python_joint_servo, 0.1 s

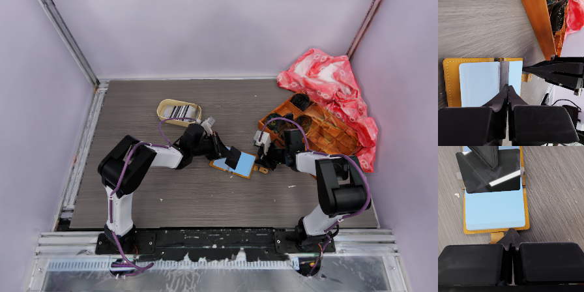R joints 7 92 35 3 -45 -44, 304 -166 21, 33 75 -57, 91 -41 -1, 0. L joints -37 116 55 29 25 -52, 327 -59 41, 36 -81 -47, -18 -55 81, 1. Camera -158 -29 966, 49 1 -87, -1 -100 -2
right.servo_j([0.114, 1.613, 0.619, 0.054, -0.792, -0.759])
right.gripper.move(0.000)
left.servo_j([-0.638, 2.022, 0.967, 0.505, 0.443, -0.900])
left.gripper.move(0.001)

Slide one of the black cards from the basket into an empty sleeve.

right.servo_j([0.124, 1.636, 0.612, 0.089, -0.782, -0.750])
left.servo_j([-0.625, 2.027, 0.960, 0.514, 0.476, -0.882])
left.gripper.move(0.000)
